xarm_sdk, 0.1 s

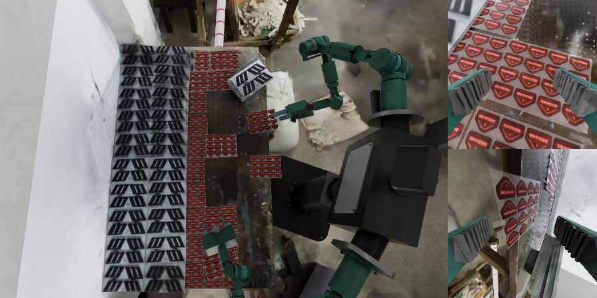R 304 -311 42, 76 37 -53, 48 23 85, 79. L 433 325 40, 40 -46 -79, -76 -64 -1, 80. Camera 408 244 1471, 8 -20 -98, -94 -34 0
right.set_servo_cartesian([303.7, -311.4, 42.2, 122.0, -0.3, 116.1])
right.set_gripper_position(845)
left.set_servo_cartesian([432.5, 325.4, 40.3, -179.5, -37.6, -50.2])
left.set_gripper_position(850)

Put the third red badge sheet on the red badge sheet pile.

right.set_servo_cartesian([311.8, -306.9, 34.4, 121.9, -0.2, 117.7])
right.set_gripper_position(850)
